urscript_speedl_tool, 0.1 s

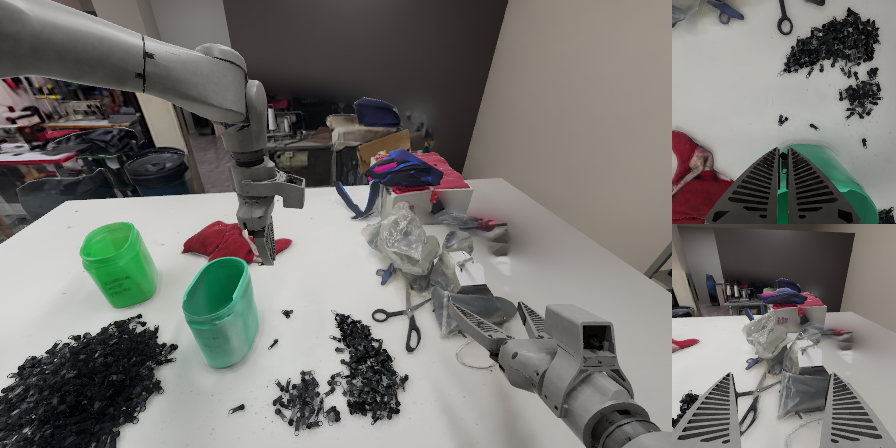R 281 415 335, -2 36 93, 100 1 1, 119. L -157 415 480, 0 100 3, -1 3 -100, 10. Base. Camera 628, 0 55 83, 100 1 0

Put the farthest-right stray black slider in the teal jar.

speedl(in_tool([0.000, 0.000, 0.000, 0.00, 0.00, 0.00]), a=5) # right
rq_move(2) # right
speedl(in_tool([-0.213, 0.075, -0.093, 0.12, 0.02, 0.08]), a=5) # left
rq_move(244) # left
set_base([0.000, 0.000, 0.00])
